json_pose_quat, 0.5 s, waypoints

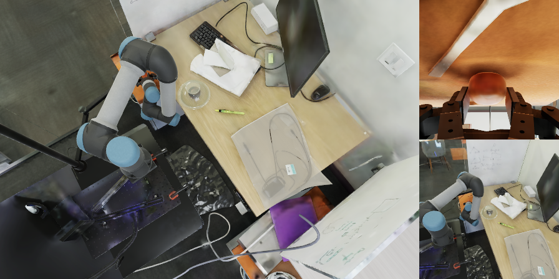R 317 504 -127, 18 81 -56, -97 23 1, 36. Camera 104 -432 1309, 19 24 -95, 79 -61 0
{"arm": {"position": [0.317, 0.504, -0.127], "rotation": [0.365, -0.549, 0.692, 0.294], "gripper": 0.036}}

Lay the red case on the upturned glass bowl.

{"arm": {"position": [0.294, 0.443, -0.023], "rotation": [0.313, -0.536, 0.747, 0.240], "gripper": 0.000}}
